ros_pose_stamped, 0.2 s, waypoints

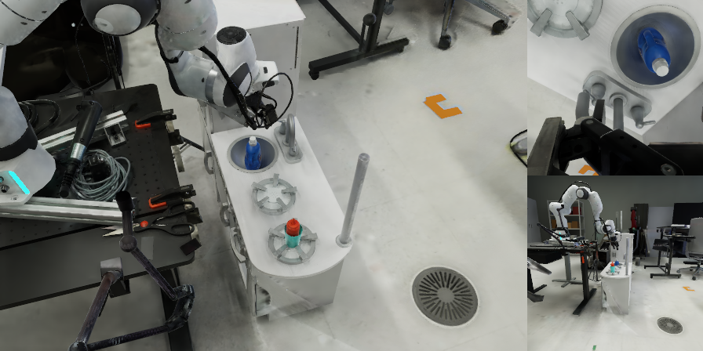R 581 163 198, 19 15 -97, -62 78 0, 87. Camera 358 -840 1202, 15 62 -77, 97 -23 1
pose: {position: {x: 0.5813, y: 0.1627, z: 0.1982}, orientation: {x: -0.328, y: 0.937, z: 0.040, w: 0.116}}
gripper: {position: 0.0870}

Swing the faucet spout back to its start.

pose: {position: {x: 0.5783, y: 0.1721, z: 0.1968}, orientation: {x: -0.336, y: 0.934, z: 0.041, w: 0.115}}
